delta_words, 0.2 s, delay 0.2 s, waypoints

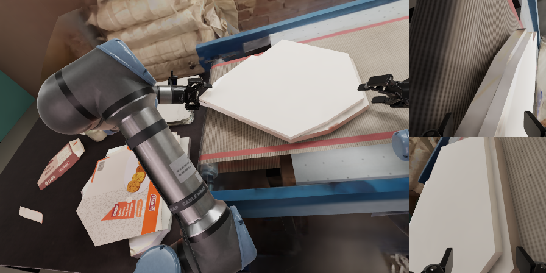R 296 646 578, -58 48 66, 56 82 -11, 74. L -223 656 797, 85 49 20, 48 -87 13, 80. Camera 899, -27 73 63, 94 35 0

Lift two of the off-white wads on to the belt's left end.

R right 7 up 27 near 9 tipaway 0 open 14 L left 18 near 3 tipleft 3 open 1
